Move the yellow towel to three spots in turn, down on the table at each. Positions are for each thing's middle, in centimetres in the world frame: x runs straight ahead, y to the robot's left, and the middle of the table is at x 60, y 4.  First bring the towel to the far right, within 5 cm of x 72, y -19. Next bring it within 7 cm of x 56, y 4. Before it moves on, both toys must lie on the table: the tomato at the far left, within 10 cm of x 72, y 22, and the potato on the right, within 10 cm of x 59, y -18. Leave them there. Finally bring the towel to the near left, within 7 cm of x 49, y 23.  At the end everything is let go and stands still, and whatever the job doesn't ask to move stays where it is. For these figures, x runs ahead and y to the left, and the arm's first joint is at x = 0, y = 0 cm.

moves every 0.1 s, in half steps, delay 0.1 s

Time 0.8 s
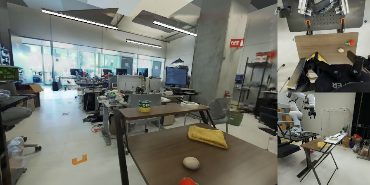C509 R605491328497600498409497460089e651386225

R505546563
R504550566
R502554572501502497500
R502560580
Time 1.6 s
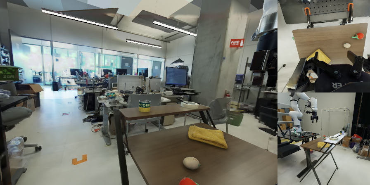C509 R604507345497600498407497463089e643387247

R505550563
R505554568500502496500
R503558573
R502564580501502497500
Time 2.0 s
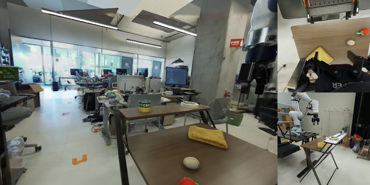C509 R603515353498600499406498465089e640389257

R504552566
R503556569501502497500
R502558572
R502564579501502497500
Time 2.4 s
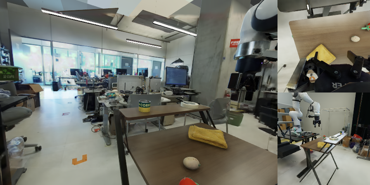C509 R603523361498600499406498466089e636393267

R503552564
R502558567501502497500
R500560572502504499500
R500566580
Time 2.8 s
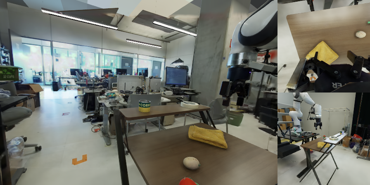C509 R602531369499600499405499467089e633398277

R501554565
R499558566501504497500
R499562569
R496568577502506499500
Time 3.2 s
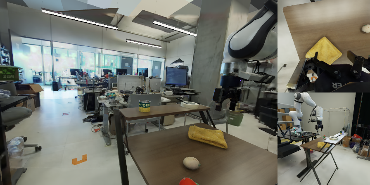C509 R602539377499600500405499469089e631405286

R498556564
R499560566
R498558564
R498554564500506500500
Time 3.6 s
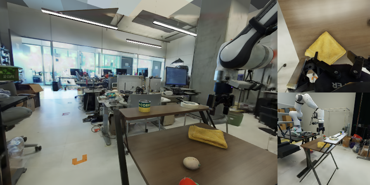C509 R602547385500600500405500470089e629413293

R498550560500506500500
R498540547
R499534539
R499528532
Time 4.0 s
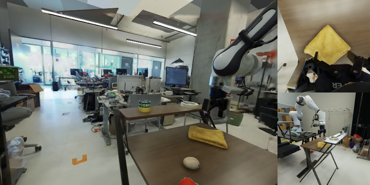C509 R601553392500600501404500471089e627420299

R499524528
R502522524
R502520520
R502520517
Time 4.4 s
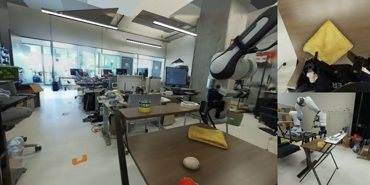C509 R601557396500600502404501471089e627424301

R502518517
R502516512
R503512510
R505508504
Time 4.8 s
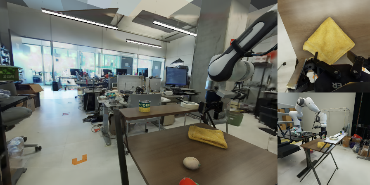C509 R600559399500600502404501471089e626427303

R503506501
R504504498
R504504498
R504502498
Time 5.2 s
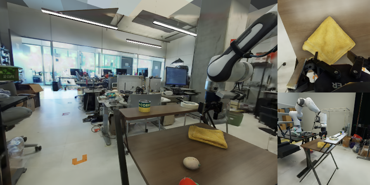C509 R600559399500600501404500471089e626428304

R504502500
hold
hold
hold
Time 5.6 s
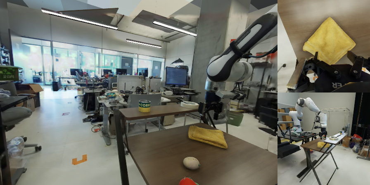C509 R601559399500600500404500472089e626428304

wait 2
R498518508
R494538519
R493564524
R493586529500498500500
R494572526
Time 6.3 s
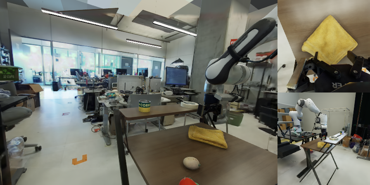C509 R601564400500600499404500472089e626432306

R494566523
R495556521
R496548518
R497544515
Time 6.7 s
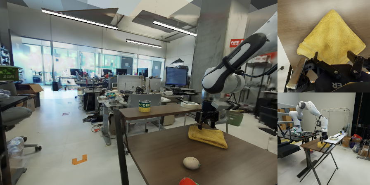C509 R600574401501600498404500472089e625441309

R497538515505498502500
R496532514505498502500
R496522514505498502500
R496516514505498502500
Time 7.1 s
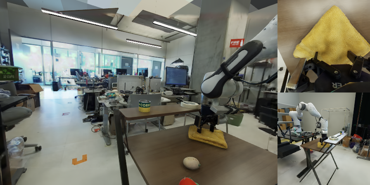C509 R600579402501600498404501472089e624445310

R497510511505498502482
R498506508505498502482
R498504505505498502467
R501506497503498501477
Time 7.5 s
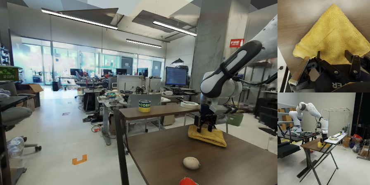C509 R600578404501600499404500472072e624445311

R501508493503498501467
R503518485500498500474
R506528477497498499467
R506524478497498499476
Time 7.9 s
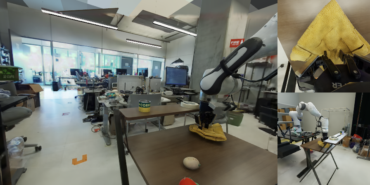C509 R599575406500600501404500472037e624444310

R508524477497498499468
R511526474497498499477
R506520474497498499486
R505516475497498499489
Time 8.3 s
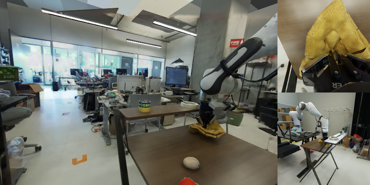C509 R599575407500600501404500472011e625444310

R505494475497498499489
R505474475497498499489
R505444475
R505414475
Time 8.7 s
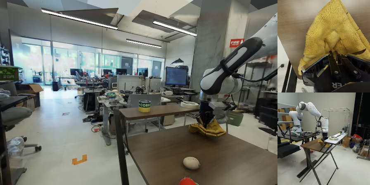C509 R599574406500600501404500472011e625443310

R503420476
R504438473
R505464472
R504484470
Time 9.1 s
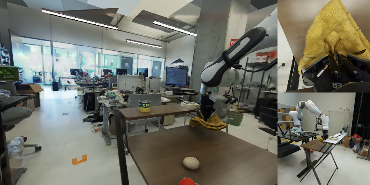C509 R599566407500600501404500473011e625438308

R505492472
R505492475
R503490480
R501492486
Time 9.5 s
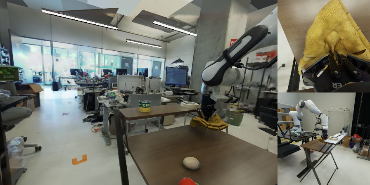C509 R600565405500600500404500473011e625437308

R501496490
R500500496
R500504500
R500506504
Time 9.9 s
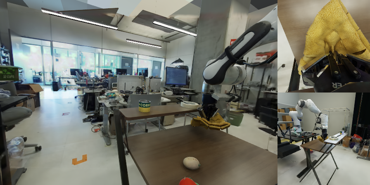C509 R600563403500600499404500472011e625434307

R501504506
R501502506
R501502506
R501502506
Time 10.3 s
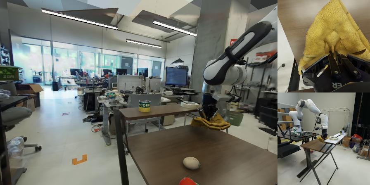C509 R600564403500600500404500471011e625434307

R500502504
R500502504
R500502504
R500502504
R500502504
R500502504
R500502504
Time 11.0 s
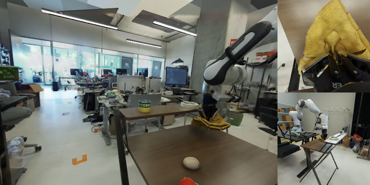C509 R600564403500600500404500471011e625434307

R500502504
R500502504
R500504504
R500504504
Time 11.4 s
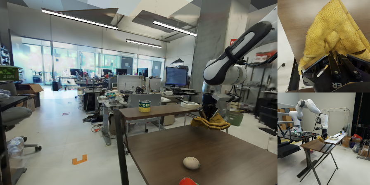C509 R600564403500600500404500471011e625434307

R501504502
R518504513500508500490
R537502526500518500490
R558502539500528500490
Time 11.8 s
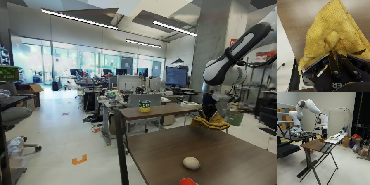C509 R601564404501600501404501472011e626435307

R566504546499534503490
R557506538497532504490
R544514531496530505490
R531518524496528505490
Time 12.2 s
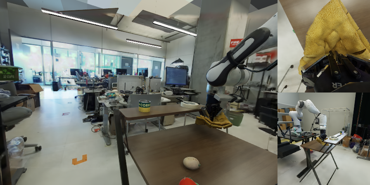C509 R612565411502600502401502486011e629438309

R519520519495524503490
R513520516495522503490
R508516511495518503490
R504516507496514505490
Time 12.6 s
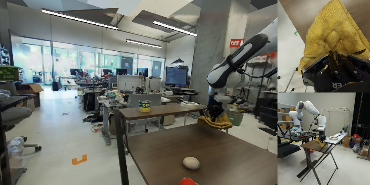C509 R617568415502600502400502496011e630443311

R502516504496510505490
R500516500496506505490
R497516499496506505490
R496516497496506505490
